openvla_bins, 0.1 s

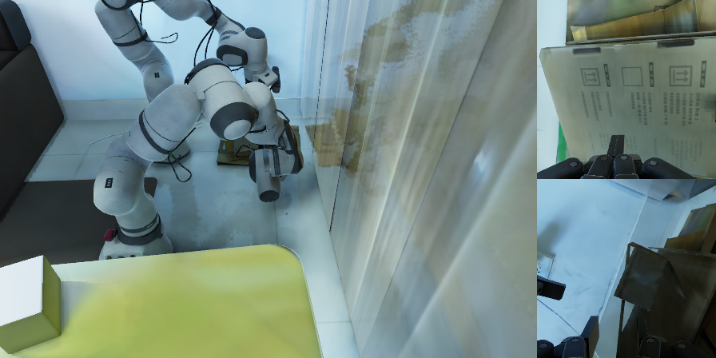R -20 -155 1516, -5 -62 78, 36 72 59, 36. L -54 -289 1538, -1 61 79, 6 79 -61, 1. Camera 985, 0 -75 -66

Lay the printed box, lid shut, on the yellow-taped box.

128 130 126 128 128 128 103 128 128 128 128 128 128 1
